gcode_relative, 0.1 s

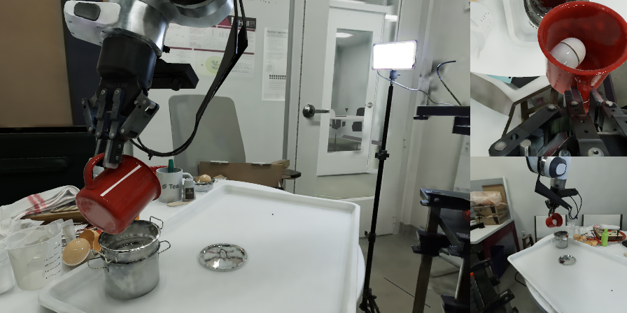R 658 201 242, 0 35 -94, -100 4 2, 13. Camera 345 485 323, 38 -90 -20, -92 -39 1

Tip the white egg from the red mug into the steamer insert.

G91 G1 X0.3 Y1.0 Z-1.9 A0.3 B0.0 C0.1 S0.1
